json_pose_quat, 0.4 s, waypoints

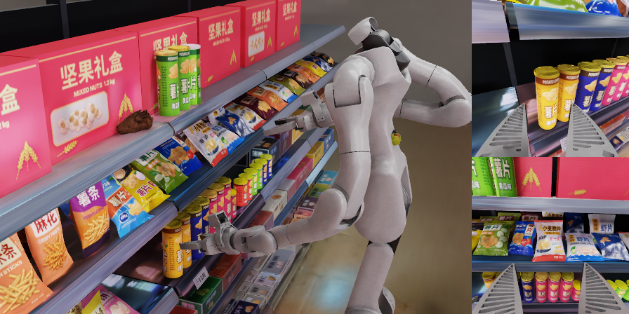R 363 -261 164, 94 -1 -34, 0 -100 3, 119. L 519 113 -160, 84 -39 -38, -42 -91 0, 81. Camera -270 1664 785, 35 -87 -34, -93 -38 0
{"right": {"position": [0.363, -0.261, 0.164], "rotation": [0.013, 0.819, 0.010, 0.574], "gripper": 0.119}, "left": {"position": [0.519, 0.113, -0.160], "rotation": [0.120, 0.812, -0.177, 0.543], "gripper": 0.081}}

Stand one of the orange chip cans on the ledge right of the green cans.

{"left": {"position": [0.530, 0.113, -0.175], "rotation": [0.120, 0.811, -0.177, 0.545], "gripper": 0.083}}
